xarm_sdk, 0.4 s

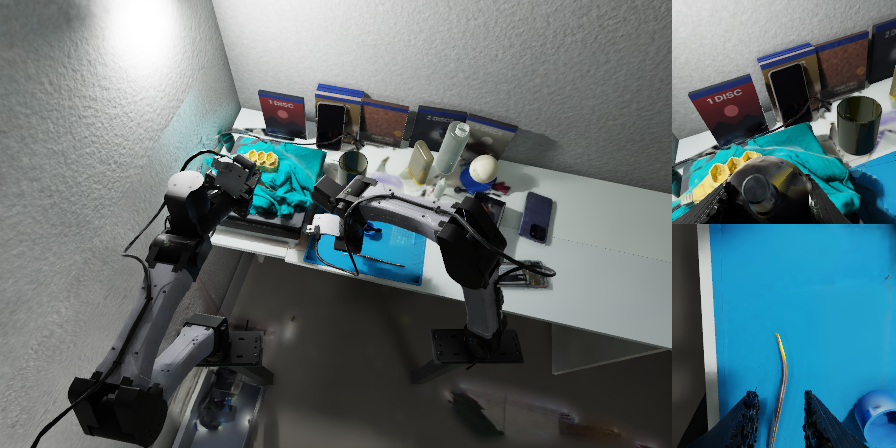R 245 -5 62, 3 4 -100, 99 -17 2, 25. L 311 204 290, 85 -44 -28, -51 -84 -22, 31. Camera -160 31 946, 47 -1 -88, -1 -100 0
right.set_servo_cartesian([244.6, -5.4, 62.4, 178.9, -2.4, 80.2])
right.set_gripper_position(225)
left.set_servo_cartesian([311.4, 204.0, 290.1, -142.1, -69.3, -67.2])
left.set_gripper_position(279)

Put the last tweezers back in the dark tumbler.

right.set_servo_cartesian([236.5, -14.5, 59.4, 180.1, 0.4, 79.9])
right.set_gripper_position(227)
left.set_servo_cartesian([311.3, 203.9, 290.2, -142.4, -69.4, -67.0])
left.set_gripper_position(255)
